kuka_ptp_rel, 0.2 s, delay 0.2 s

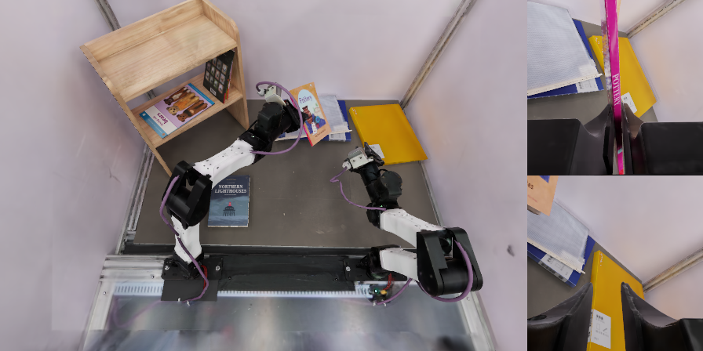R joints 7 68 15 59 -6 -43, 365 -267 199, 97 23 10, 10 -72 68, 26. L joints -38 109 85 13 -2 -47, 457 -70 252, 79 -58 -19, -29 -63 72, 5. Camera -153 45 938, 48 2 -88, 1 -100 -2

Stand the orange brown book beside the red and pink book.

R: PTP_REL {A1 -6.17, A2 3.11, A3 2.43, A4 -4.19, A5 -4.05, A6 14.56}
L: PTP_REL {A1 -1.84, A2 -0.11, A3 -2.59, A4 7.13, A5 -12.67, A6 16.87}
L: GRIP(0.0)
